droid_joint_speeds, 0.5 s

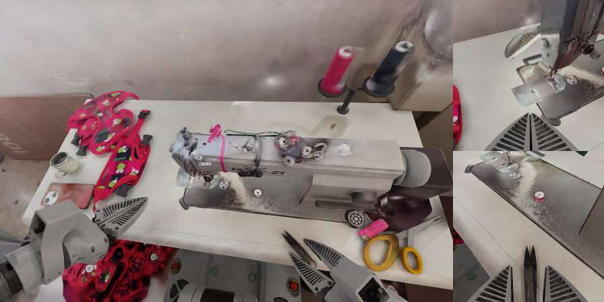R joints -103 -38 8 -124 6 -38 42, 386 -209 31, 46 48 -75, 72 -70 -1, 39. L joints 103 67 1 -136 -63 32 18, 443 179 111, 67 -33 -67, -45 -89 0, 0. Camera 355 -113 594, 44 18 -88, 13 -98 -14

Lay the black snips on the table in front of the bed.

[0.04, 0.01, -0.06, 0.07, -0.02, 0.05, -0.02, 0.67, 0.00, 0.00, 0.00, 0.00, 0.00, 0.00, 0.00, 1.00]
